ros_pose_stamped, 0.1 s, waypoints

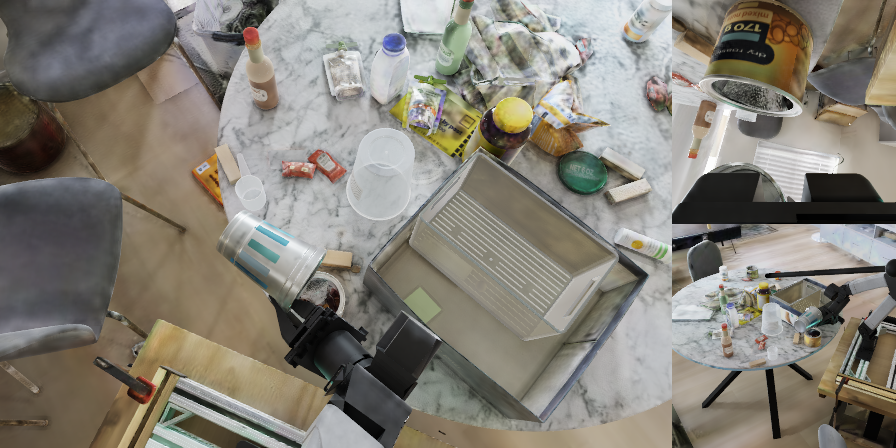R 225 110 150, 36 76 -54, -93 31 -19, 5. Camera 143 -5 749, 32 14 -94, 39 -92 0
pose: {position: {x: 0.2253, y: 0.1104, z: 0.1500}, orientation: {x: -0.550, y: 0.683, z: 0.208, w: 0.433}}
gripper: {position: 0.0048}

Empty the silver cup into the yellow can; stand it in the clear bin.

pose: {position: {x: 0.2311, y: 0.0893, z: 0.1760}, orientation: {x: -0.601, y: 0.709, z: 0.077, w: 0.362}}
gripper: {position: 0.0000}
